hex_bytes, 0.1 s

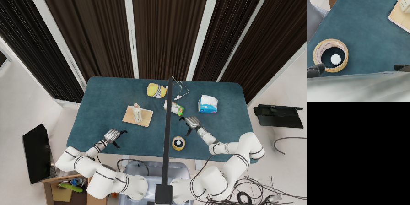R 210 1130 526, -60 80 -6, -30 -15 94, 105, tips -21 60 147, -26 155 145, -30 75 86, -44 81 72, -61 76 63. L -223 1195 462, 67 74 -7, 39 -26 89, 102, tips 10 62 149, 17 155 151, 27 75 91, 37 80 75, 56 79 69. Camera 1271, 0 84 55, 100 0 0

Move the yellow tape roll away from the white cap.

80C79686E83C74F7F7000800800800800800800800800800800800800800800800800800800800800800000800800800800800800800800800800800800800800800
